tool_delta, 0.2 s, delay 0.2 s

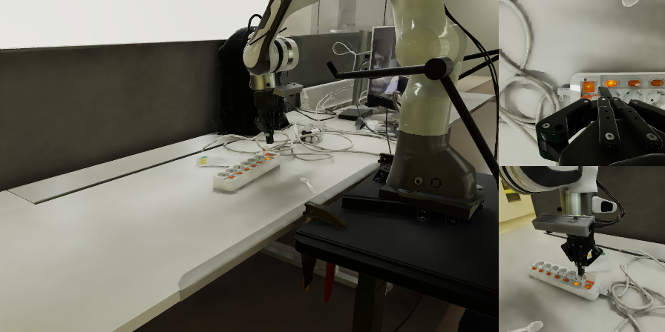R 68 369 1402, 10 99 -8, -54 -1 -84, 0. Camera 465, 0 31 95, 100 0 0

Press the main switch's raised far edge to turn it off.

R493493506502499498500
